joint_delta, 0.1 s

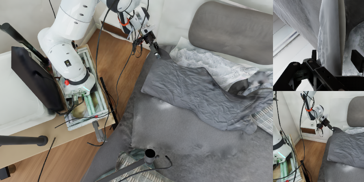R joints 16 43 7 -117 -76 108 110, 522 2 266, 22 -87 -44, 53 48 -70, 64. Camera 167 -456 1215, 11 28 -95, 93 -37 0

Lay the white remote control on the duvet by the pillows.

R505495505500507493498499
